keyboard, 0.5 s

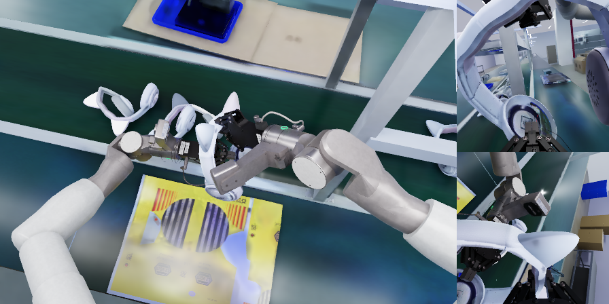R -15 680 375, -66 54 53, -26 -82 51, 13. L 11 822 367, 96 -18 -22, -20 13 -97, 0. Camera 1091, 0 91 42, 100 0 0

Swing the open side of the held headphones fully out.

R> d15 r38 s2 k1 e1 x13
